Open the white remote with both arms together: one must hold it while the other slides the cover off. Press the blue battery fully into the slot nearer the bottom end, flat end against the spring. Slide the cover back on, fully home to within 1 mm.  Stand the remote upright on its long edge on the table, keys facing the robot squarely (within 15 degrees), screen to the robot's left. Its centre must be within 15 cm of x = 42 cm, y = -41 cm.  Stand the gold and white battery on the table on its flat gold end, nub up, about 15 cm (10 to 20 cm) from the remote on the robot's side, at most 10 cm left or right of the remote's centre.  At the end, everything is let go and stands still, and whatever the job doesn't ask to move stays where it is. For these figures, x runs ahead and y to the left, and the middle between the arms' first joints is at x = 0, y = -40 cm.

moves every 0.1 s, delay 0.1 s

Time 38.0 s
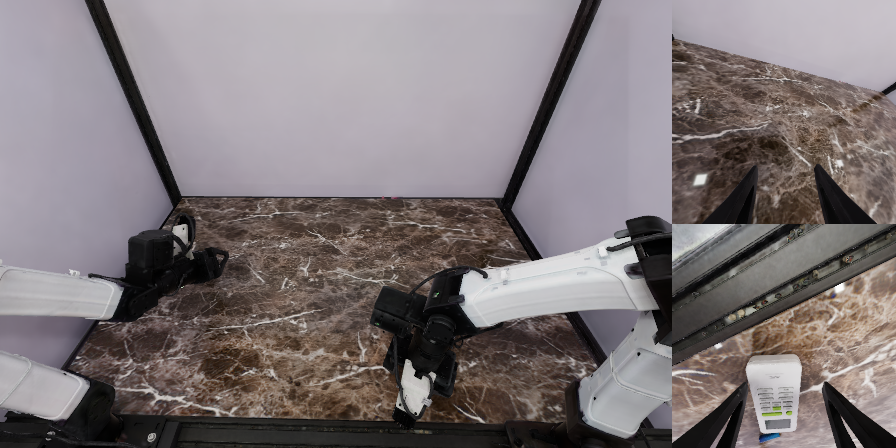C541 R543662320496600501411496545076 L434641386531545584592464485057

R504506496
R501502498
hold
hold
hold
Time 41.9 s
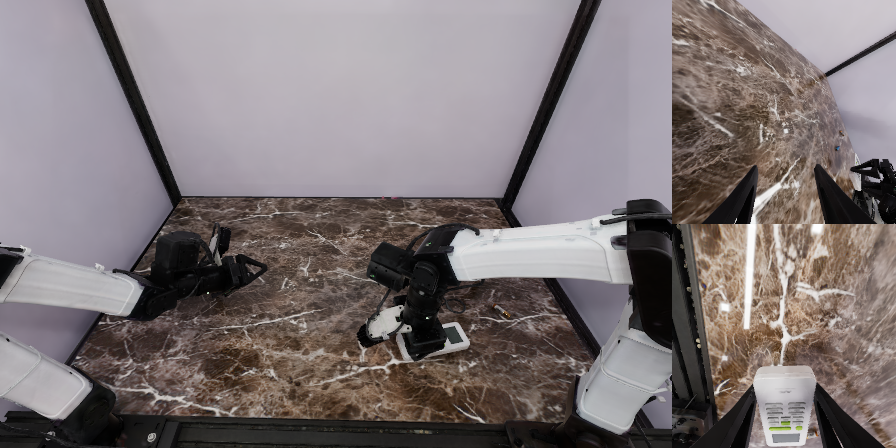C541 R543652334499600500488500599055 L463642374569545557565427479057

R496490522500553500490 L544487492493512482500
R496490522500553500490 L544487492493512482500
R496490522500553500490 L543488491493512482500
R497490522500553500490 L543487491493512482500
R497490522500553500490 L543486491493512481500
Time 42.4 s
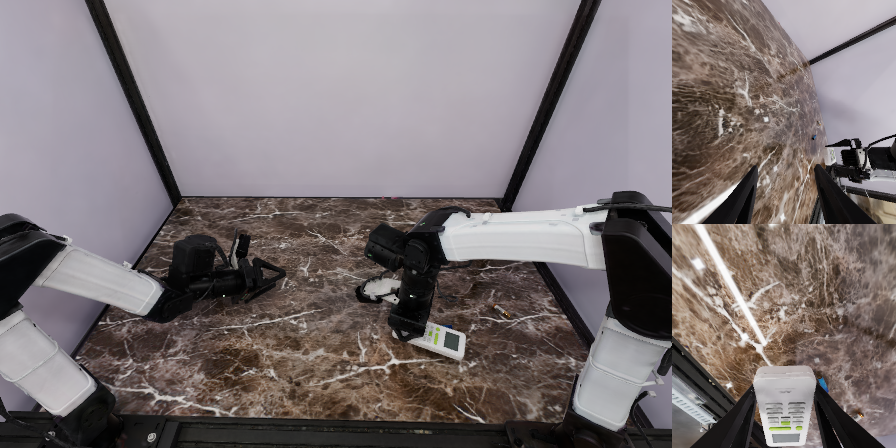C541 R541650342498600501545500589055 L475643370582538543550415481057

R497490522499553500490 L543486491493512481500
R497490522499553500490 L543486491493512481500
R497490522500553500490 L542486490494512481500
R497490522500553499490 L542486490494512481500
R497490521500553499490 L542487489494512481500
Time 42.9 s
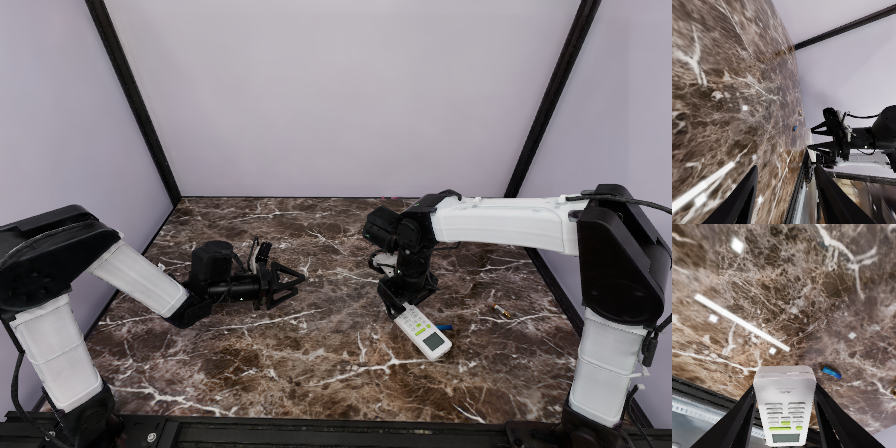C541 R540648351499600501588501548055 L487643366591527530533406487057

R497490522500553499490 L541487489493512482500
R499490522500554499490 L541487488494512482500
R499490522500554499490 L537486489494512483500
R499490522500554499490 L533487490495511484500
R499490521500553499490 L528489491495509486500
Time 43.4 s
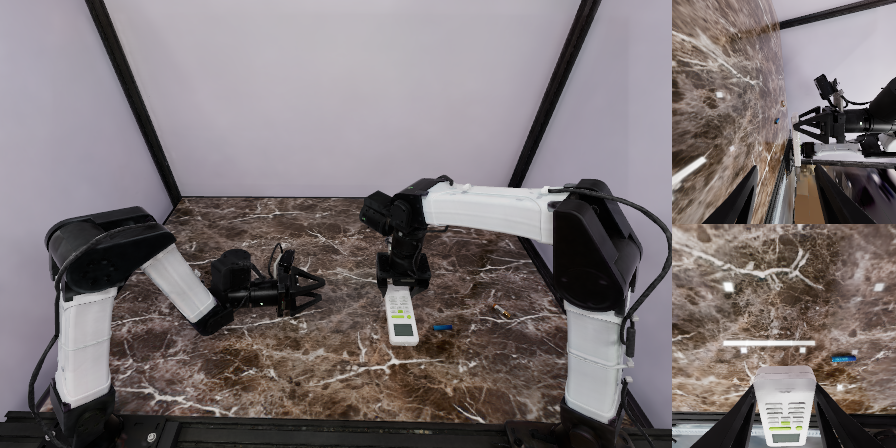C541 R538645360499600501600501491055 L499643362598514517515401493057

R499490520499553499490 L525490491496508488500
R500491517499546499490 L522491492497508489500
R501492513499539499490 L521492492497507490500
R502494506500526498490 L517494493498506493500
R502495502500516498490 L513495494498505495500
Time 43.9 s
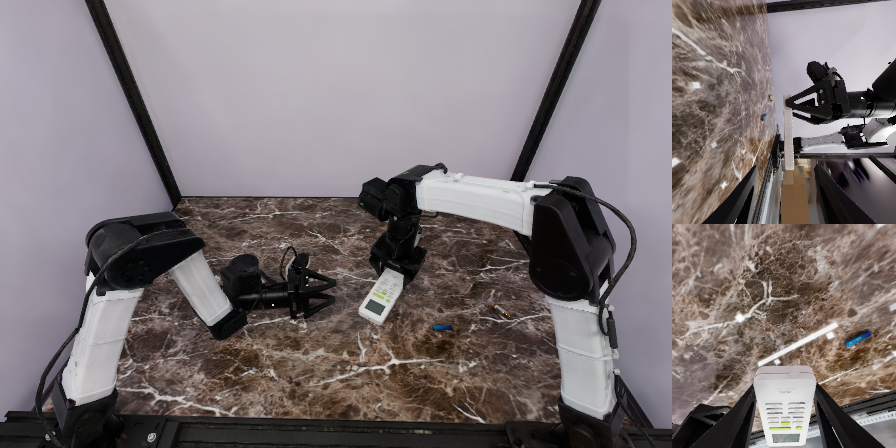C541 R537644368499600501582501442055 L505642360599503511503400498057

R502496500500509498490 L509495495499504497500
R501496500501506499490 L508497497500503498500
R500496501501504499490 L508498497500503498500
R500496501501503499490 L508499497500503498500
R500496501 L507499498
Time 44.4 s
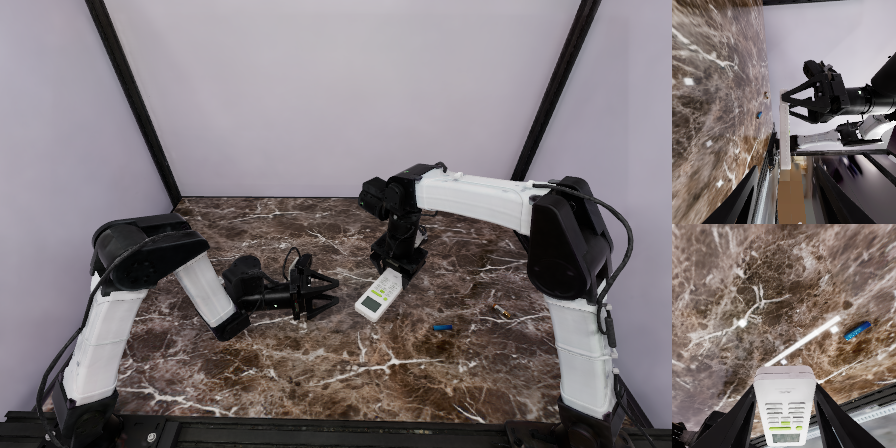C541 R537643368500600500576500435055 L507641359600500509500400499057

R500497501 L504501498
L502501498
hold
hold
hold
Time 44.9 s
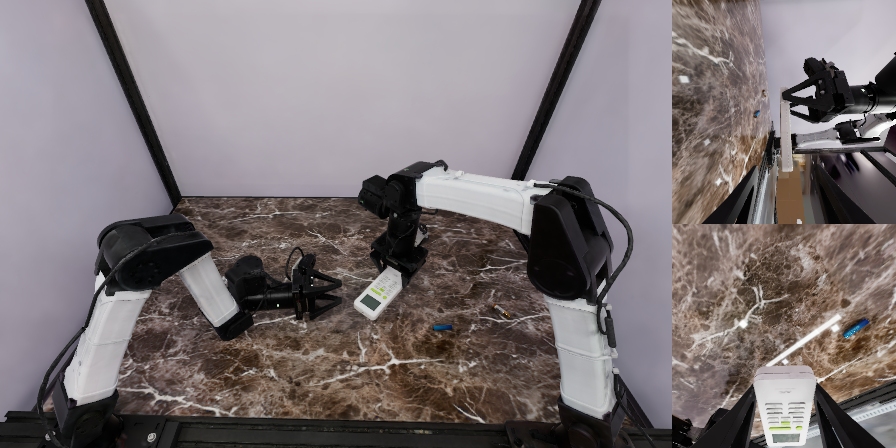C541 R537642368500600500574500433055 L508641359600499507499400499057

hold
L516500498499499500500
L532499495498498499500
L546499498498498499495
L549503504496496501495
L542507512496494503491
L535509517495493504494
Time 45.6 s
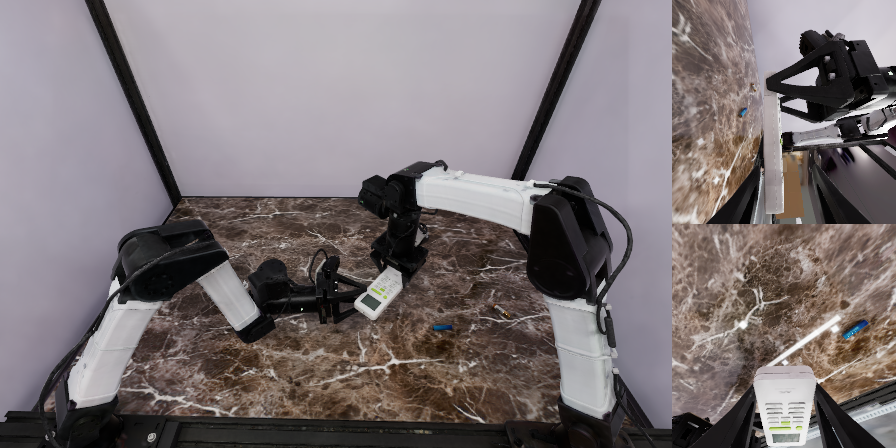C541 R538642368501600501574500433055 L523638354600494501494400497051

L523511515495493505486
L515512512496494505489
L506511510496495505460
L503507509497496503463
L501502508499496501477
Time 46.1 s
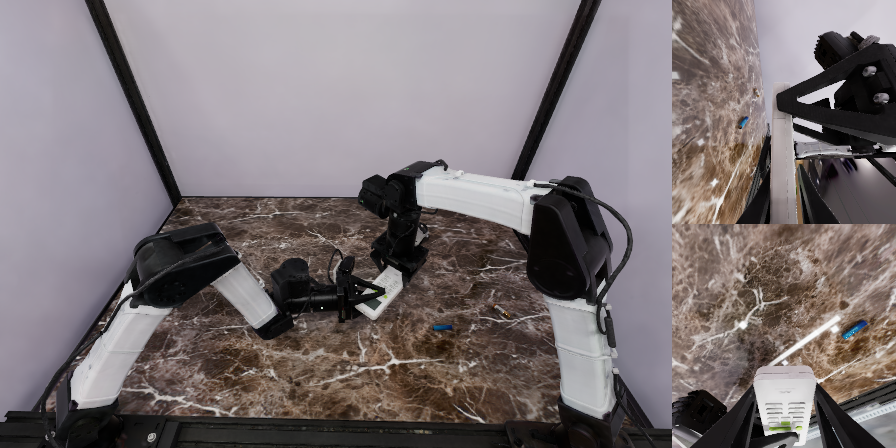C541 R538642368501600501574500433055 L531640356600498504498400500021

L501499507499496500483
L501499507499496500483
L501499507499496500483
L500499507499496500490
L500499507499497500490
R499501499500500501522 L500499507499497500490
R499501499500500501522 L499499507499497500490
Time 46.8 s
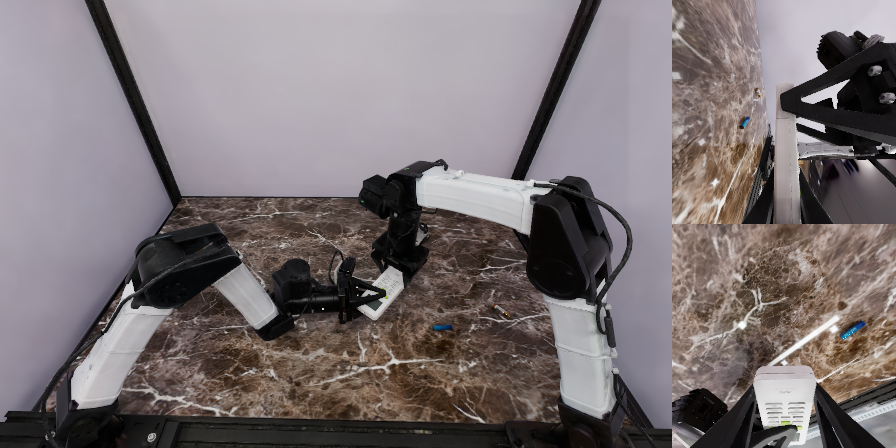C541 R538642368502600500574499433055 L531641356600498505498400500018

R499501499500500501521 L499499506
R500501497 L498501501
R501501496 L498501497
R502501496 L498501496501503501490
R502501496 L498501496501503501490
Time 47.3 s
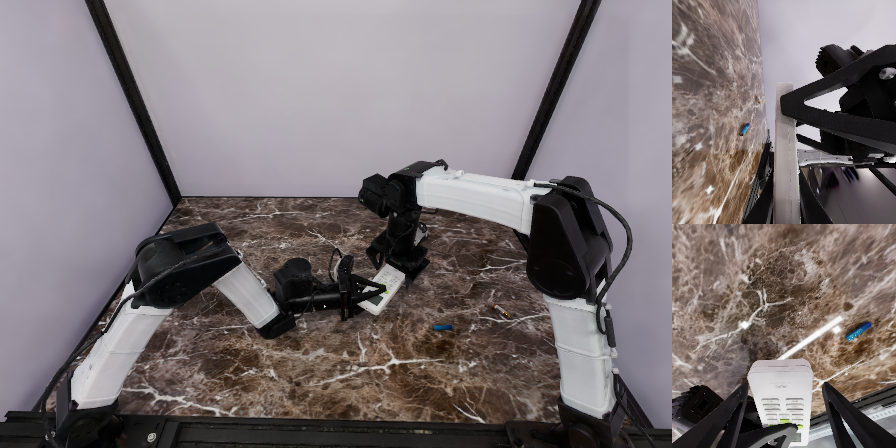C541 R537642369500600502574501433076 L532640358599498510498400502017

R509491506 L498501496501503501490
R516481515 L499500496
R524474518500496499500 L499499496
R529469519501492499500 L499499496
R535474504500481498500 L499499497
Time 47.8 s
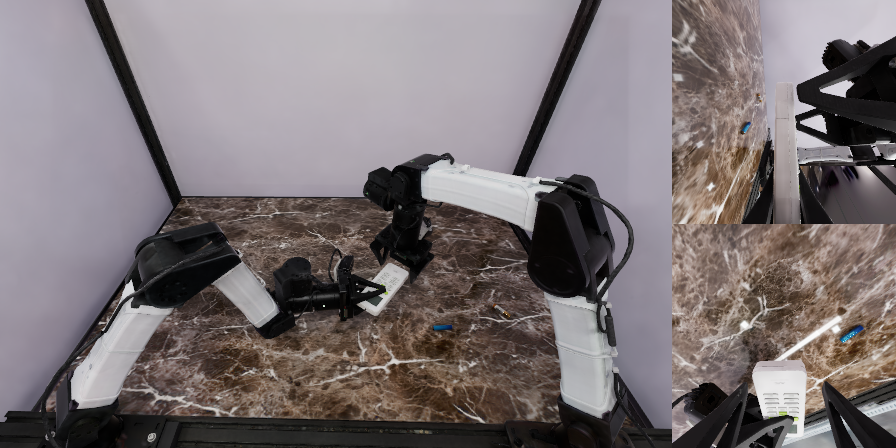C541 R540639372499600501575501433076 L532641358600499508499400503017

R538476488500471498500 L499499498
R540474477501463499500 L499499499514499501490
R542472471502459499500 L499499499526499502490
R535475471502457500500 L499499500546498504490
R529481470502455499500 L499499500562498506490
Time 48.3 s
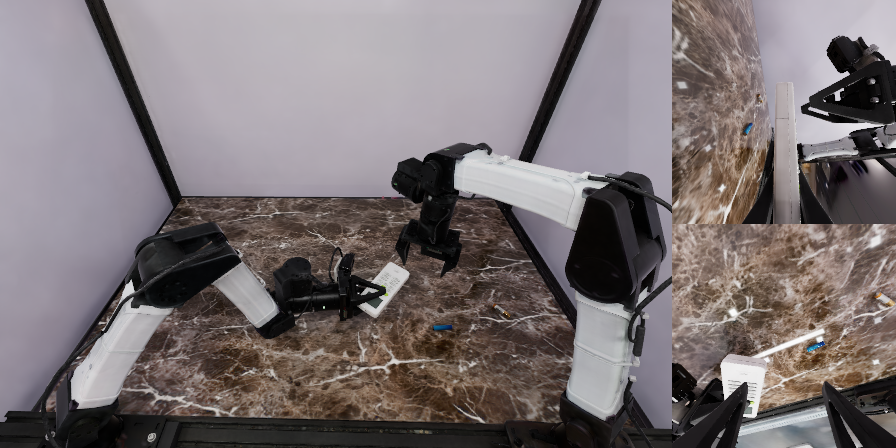C541 R553632366500600501592500460076 L532641358600499507500401489017

R518488467501455499500 L499499499573498507490
R509491464501455499500 L499499500579498508490
R497493461501455499500 L499499500582498508490
R487494457501454499500 L499499500584498508490
R479499462501454500500 L499499500585498508490
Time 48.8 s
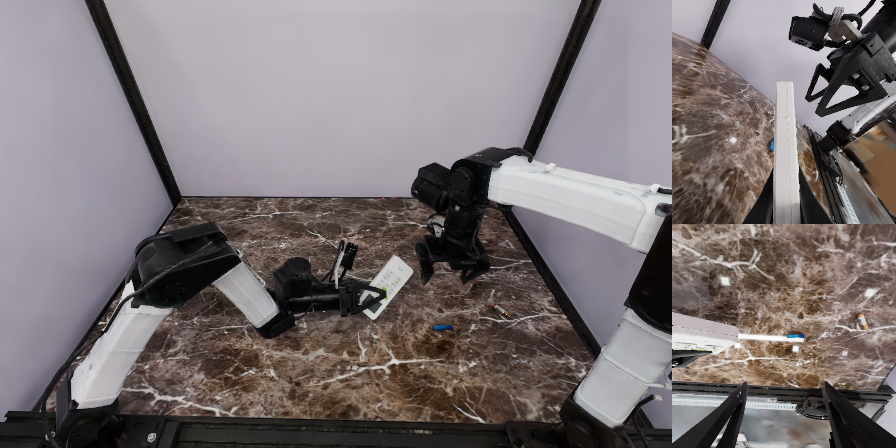C541 R558629352499600501600501509076 L532641357600498506504441420017

R477503469501456500500 L499499500585498508490
R473510486501457500500 L499499500585498508490
R468515499502458500500 L499499500584498508490
R469516509502464501500 L499499501584498508490
R470517513502469501500 L499499501584498508490
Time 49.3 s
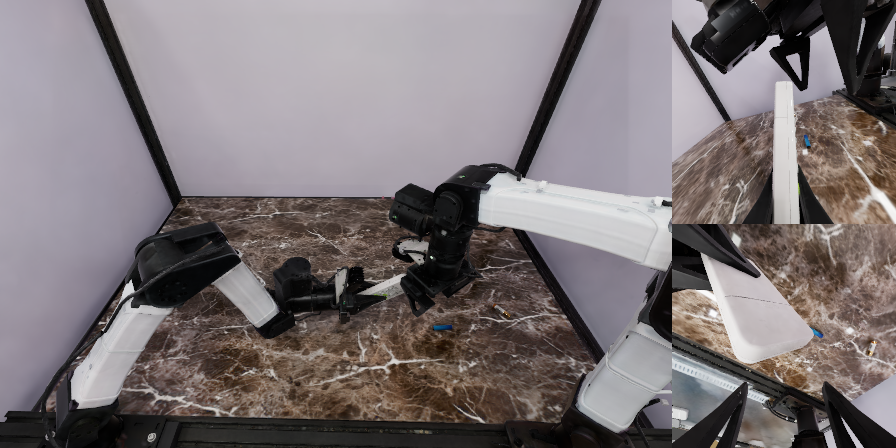C541 R549632342501600499582500557076 L532641357600499505505535406017

R477507513503479503500 L500499501584498508490
R483497512504487504500 L500499501584498508490
R487493510504492504500 L500499501572498506490
R489493508503495503500 L500498501559499505490
R491493507503496503500 L500498501538499503490
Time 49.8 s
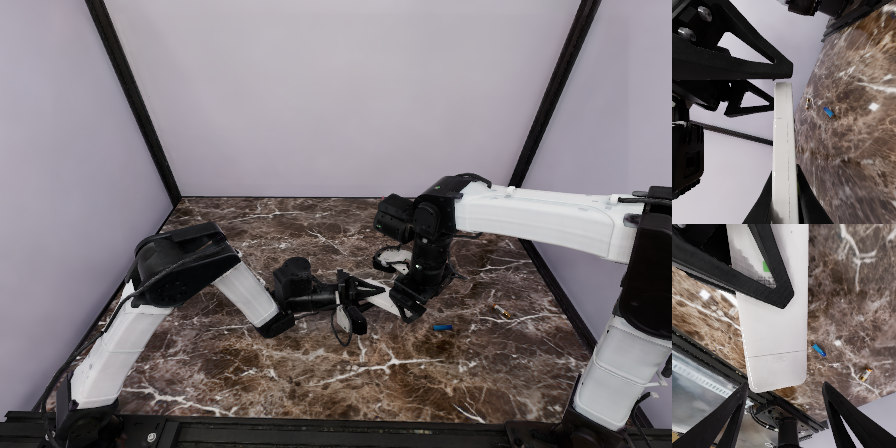C541 R545636344501600498570501572076 L531641358600500504501596473017

R491494507503497502500 L500498501522499502490
R493495506502498502500 L500498501511499501490
R495498503 L500498501504499500490
R498501501 L500498501
L500498501
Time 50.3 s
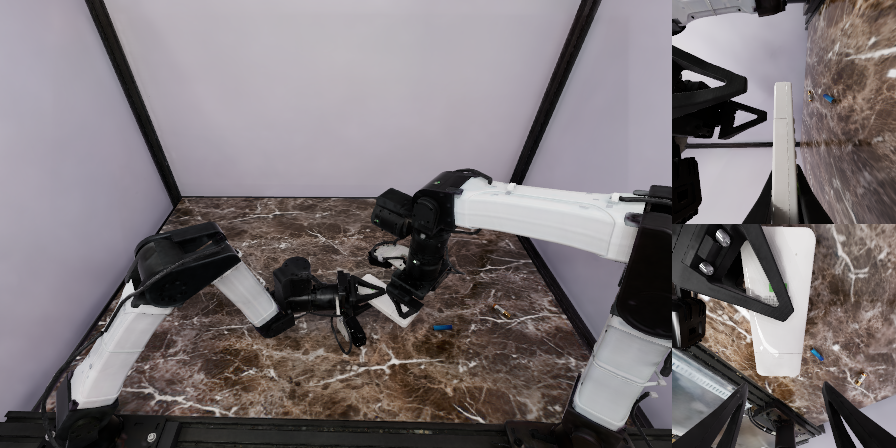C541 R543635345499600500568501574076 L531641358600500504500600500018

L500498501
L500498501
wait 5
R490507504500502500500
R481514508
R481517508
R487515506500503501500
R496508503501504501500
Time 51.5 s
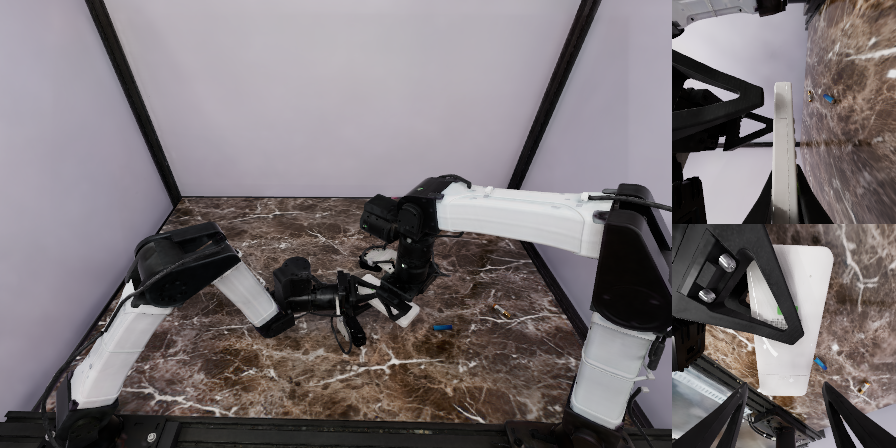C541 R539639347500600499567501575076 L531641358600500504500600499018

R499504501501504501500
R502504500500504500500
R503504498499503500500
R504504497499503499500
R505504497499503499500
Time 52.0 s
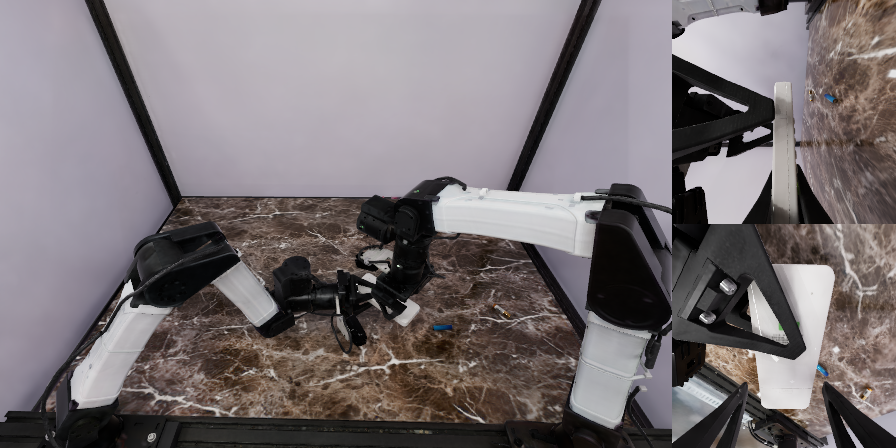C541 R537640348498600501567501574076 L531641358600500504500600499018

R505504497499503498500
R505504497499503499500
R505504497
R504503497
R503500499
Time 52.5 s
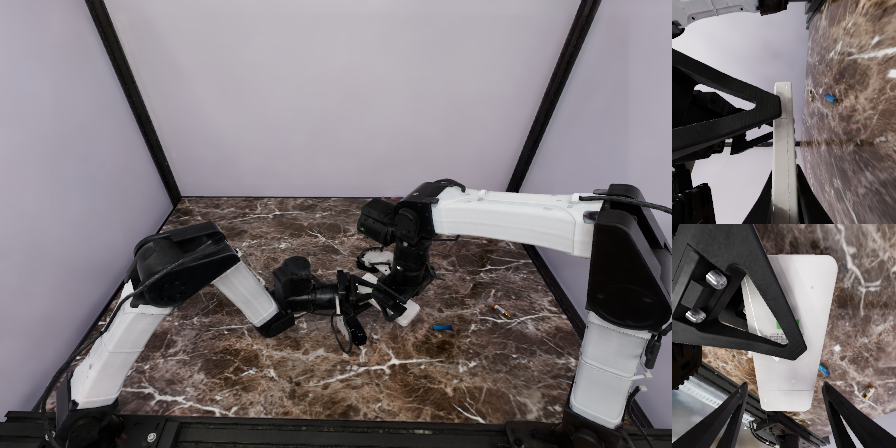C541 R538641348499600500569501573076 L531641358600500504500600499018

R501498501
R500498501
R500497501
R501497501
R501497501
R501497500
R500498500
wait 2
